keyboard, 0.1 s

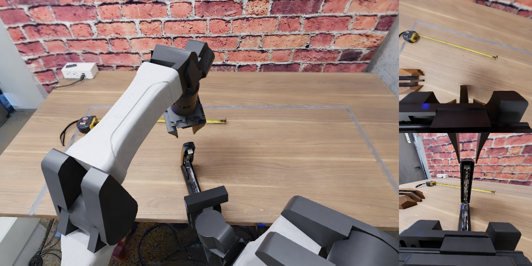R -16 613 323, -28 21 93, 96 0 29, 34. L -44 449 430, -12 88 47, 96 -2 27, 42. Camera 624, -1 72 69, 100 2 0

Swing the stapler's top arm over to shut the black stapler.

R> x34 L> w1 x1
